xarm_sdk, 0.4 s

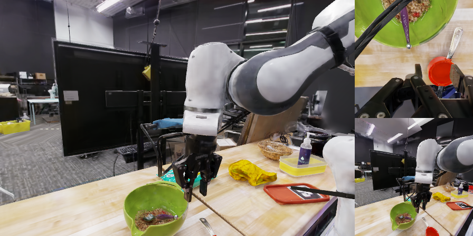R 262 340 162, 3 2 -100, -5 -100 -2, 43. Camera -16 611 419, 79 -59 -18, -59 -81 3
arm.set_servo_cartesian([261.9, 340.4, 162.0, -178.7, -1.4, -3.1])
arm.set_gripper_position(417)

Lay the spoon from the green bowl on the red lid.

arm.set_servo_cartesian([337.7, 386.2, 167.1, -180.0, 0.2, 8.8])
arm.set_gripper_position(424)
